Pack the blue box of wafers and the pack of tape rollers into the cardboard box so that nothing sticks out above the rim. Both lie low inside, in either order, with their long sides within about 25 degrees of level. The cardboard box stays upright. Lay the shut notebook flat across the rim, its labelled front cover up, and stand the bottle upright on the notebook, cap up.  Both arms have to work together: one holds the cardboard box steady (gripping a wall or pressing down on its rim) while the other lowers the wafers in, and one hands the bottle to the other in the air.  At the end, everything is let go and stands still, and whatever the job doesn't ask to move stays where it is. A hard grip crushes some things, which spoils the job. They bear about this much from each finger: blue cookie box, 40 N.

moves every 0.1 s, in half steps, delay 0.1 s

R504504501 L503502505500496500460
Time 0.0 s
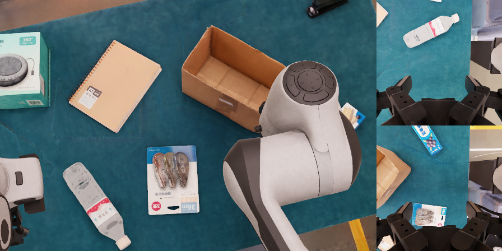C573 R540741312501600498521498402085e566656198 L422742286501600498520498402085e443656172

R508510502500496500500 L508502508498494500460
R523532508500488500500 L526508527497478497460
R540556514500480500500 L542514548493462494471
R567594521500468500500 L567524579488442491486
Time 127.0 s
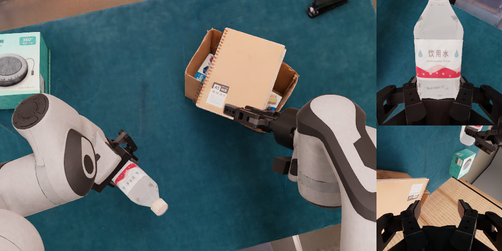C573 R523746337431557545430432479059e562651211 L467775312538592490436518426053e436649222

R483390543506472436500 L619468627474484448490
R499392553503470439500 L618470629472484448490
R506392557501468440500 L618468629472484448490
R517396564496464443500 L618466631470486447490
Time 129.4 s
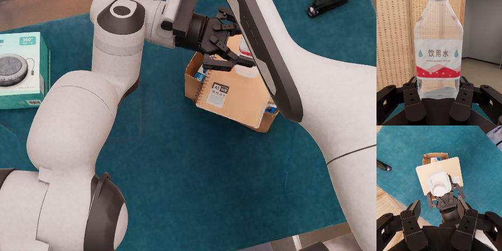C573 R532693368499600500444499417059e555650253 L535739366596502473473499404053e450688277

L503504505
L505496497
L503494495
L501494494
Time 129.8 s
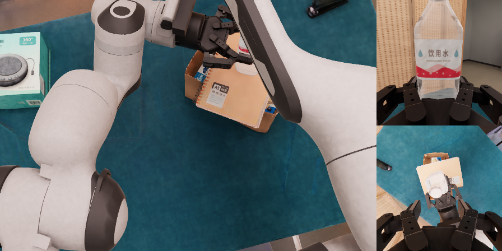C573 R531693368500600500445500417059e554650253 L536740368596499473473499404053e450691279

L500498494
L500500494
L500500494
L500500494
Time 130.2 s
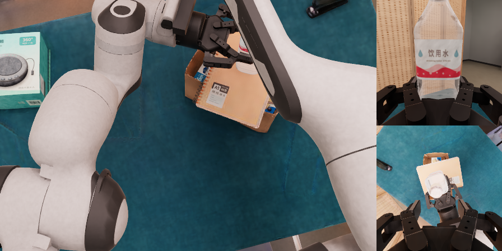C573 R531693368500600500445500417059e554650253 L536740368596499473473500404053e450691279

L500500494
L500500494
R502506499 L500500494
R504514499 L500500494
R506536501 L499502496
R508556502 L499502496
R505570505
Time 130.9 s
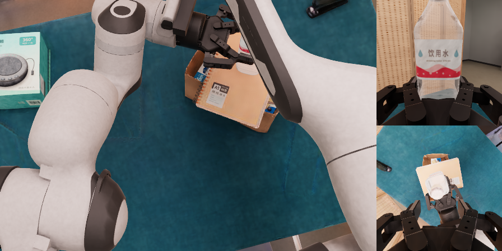C573 R532695368500600499444499417059e555650253 L536739367596499473473500404053e450691278

R505578505
R503574503
R502566500
R500548500
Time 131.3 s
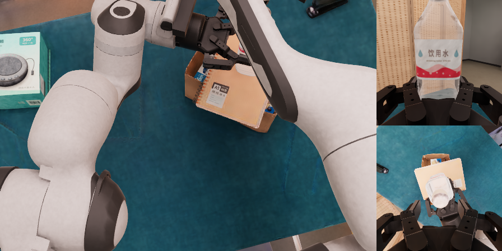C573 R533705369500600498444498417059e555650253 L535739367596500473473500404053e450690278

R498532500
R498516500
R498508501
R499504504
